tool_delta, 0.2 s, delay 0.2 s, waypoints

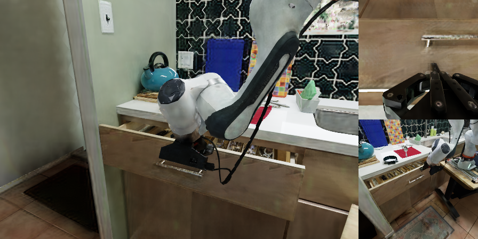R 72 376 677, 26 79 55, -90 -1 44, 0. Camera 298, 0 34 94, 100 0 0

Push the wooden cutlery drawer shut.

R432498545501499498500
